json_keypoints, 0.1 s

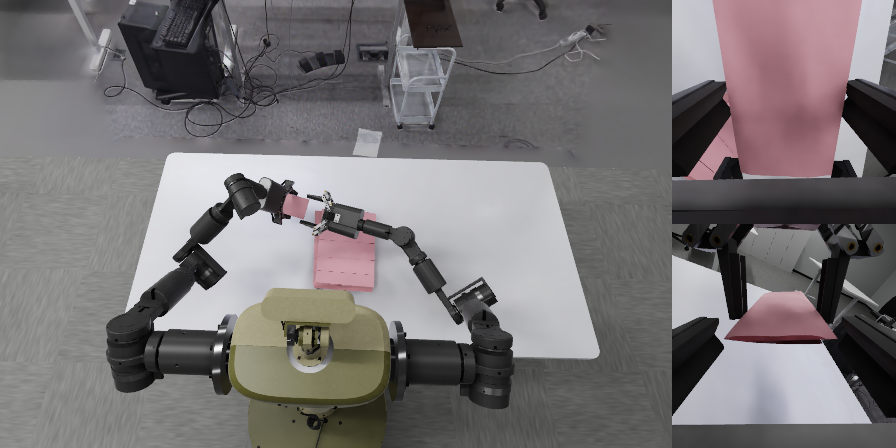R 517 66 216, 36 91 -20, 85 -23 47, 76. L 538 113 202, 33 -33 -88, 87 -25 42, 71. Camera -142 -41 1379, 46 0 -89, 4 -100 2
{"right": {"points": [474.2, -43.7, 240.0, 476.3, 76.8, 193.3, 558.2, 54.6, 238.3]}, "left": {"points": [498.2, 152.9, 307.7, 577.2, 101.7, 220.5, 498.1, 124.3, 182.7]}}

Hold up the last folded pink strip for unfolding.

{"right": {"points": [475.6, -37.7, 239.3, 477.4, 82.8, 191.9, 560.1, 60.4, 237.8]}, "left": {"points": [498.3, 153.0, 307.7, 576.1, 102.2, 220.0, 499.3, 124.1, 183.2]}}
